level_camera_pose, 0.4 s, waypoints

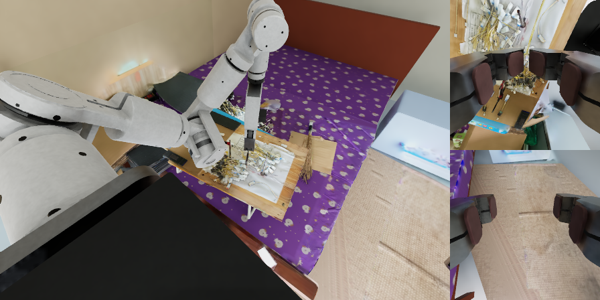R 816 805 140, 53 68 50, 68 0 -73, 101. L 95 614 536, 3 100 0, -21 0 -98, 13. Base. Head 45 50. Camera 798, 0 76 65, 100 0 0
R704701285553568550568500427101 L524653384503600500479500402013 B500500500 E500500

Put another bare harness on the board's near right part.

L519684365503600500483501401013 B500500501 E499500
